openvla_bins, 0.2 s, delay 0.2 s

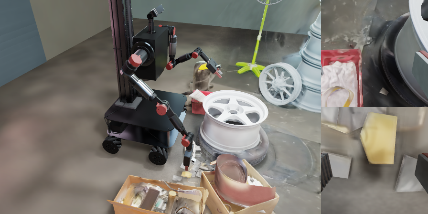R 201 436 1797, 0 83 56, -29 54 -79, 67. L 530 -285 2138, 69 69 21, -28 53 -80, 70. Base. Camera 1467, 0 -83 -56

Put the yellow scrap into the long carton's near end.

128 133 131 128 128 128 237 128 127 127 128 128 128 255 128 128 128
